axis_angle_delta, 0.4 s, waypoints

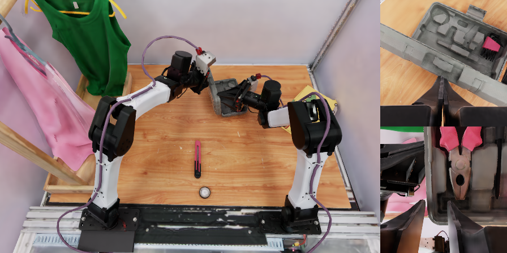R 446 -87 139, 50 86 -8, -2 -8 -100, 28. L 502 -32 147, 56 -69 -45, -78 -63 0, 0. Camera -118 11 854, 51 3 -86, 2 -100 -2

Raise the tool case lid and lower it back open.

right position: -0.7 0.5 0.6; rotation: 0.24 -0.26 0.94 2.1; gripper: 2.8
left position: 0.1 0.0 -0.7; rotation: 0.17 0.50 0.85 1.5
